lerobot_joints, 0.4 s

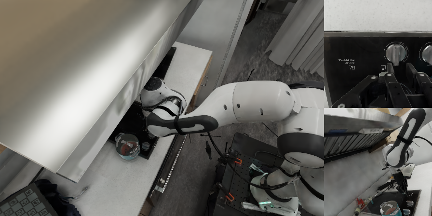R joints 14 20 -15 -109 7 131 -6, 639 0 272, 6 0 -100, -3 100 0, 26. Camera 410 357 1065, 24 -51 -83, -90 -43 0
{"j1.pos": 13.8, "j2.pos": 20.1, "j3.pos": -15.0, "j4.pos": -108.7, "j5.pos": 7.0, "j6.pos": 131.3, "j7.pos": -5.7, "grip.pos": 29}

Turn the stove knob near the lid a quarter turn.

{"j1.pos": 13.9, "j2.pos": 19.4, "j3.pos": -15.0, "j4.pos": -110.2, "j5.pos": 8.2, "j6.pos": 132.4, "j7.pos": -6.1, "grip.pos": 28}
